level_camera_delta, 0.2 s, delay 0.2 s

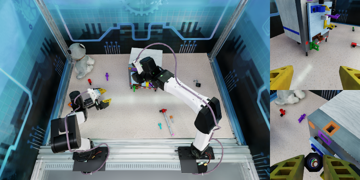R -1 740 546, -48 65 59, 78 0 63, 23. L -180 834 459, 84 14 52, 53 0 -85, 65. Camera 984, -1 86 51, 100 1 0

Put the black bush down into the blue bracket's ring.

R504504500501500500477 L500500500500500500501
